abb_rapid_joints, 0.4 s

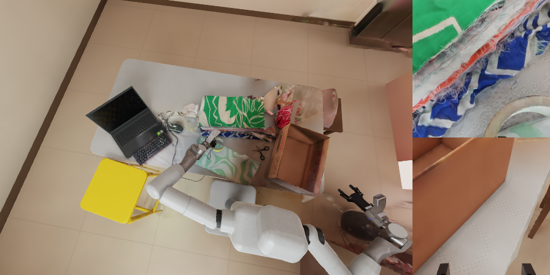R joints -75 48 85 -96 47 17 71, 262 -553 211, 72 38 -57, 47 -88 0, 70. L joints 51 112 -23 -110 -93 18 1, 473 281 70, 54 -34 -77, -54 -84 0, 14. Camera 149 284 1251, 27 5 -96, 16 -99 0
T_ROB_R: MoveAbsJ [-74.7,47.8,84.7,-96.1,46.7,17.2,70.7], vmax, fine, tool0;
T_ROB_R: g_MoveTo 70.2;
T_ROB_L: MoveAbsJ [51.0,112.0,-23.4,-110.1,-92.7,18.4,0.5], vmax, fine, tool0;
T_ROB_L: g_MoveTo 13.8;

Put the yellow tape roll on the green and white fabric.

T_ROB_L: MoveAbsJ [58.8,118.4,-31.1,-110.9,-96.1,17.2,4.2], vmax, fine, tool0;
T_ROB_L: g_MoveTo 0.0;
